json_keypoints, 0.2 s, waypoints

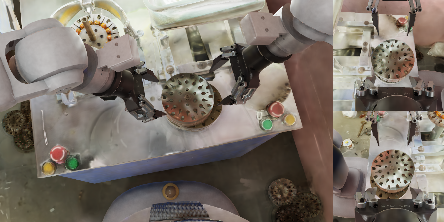R 344 -104 134, -11 43 -89, 99 13 -6, 76. L 329 15 132, 2 -50 -87, -99 -14 6, 76. Camera 126 13 836, 24 -1 -97, -6 -100 0
{"right": {"points": [356.6, -156.1, 241.1, 296.2, -110.1, 136.5, 391.2, -97.9, 131.0]}, "left": {"points": [326.5, 75.1, 235.8, 281.0, 8.5, 134.7, 376.4, 21.7, 129.1]}}

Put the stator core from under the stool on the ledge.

{"right": {"points": [355.1, -155.2, 240.5, 294.8, -109.4, 135.8, 389.2, -96.8, 130.5]}, "left": {"points": [326.0, 75.6, 234.4, 280.9, 9.2, 133.1, 375.5, 22.3, 127.6]}}
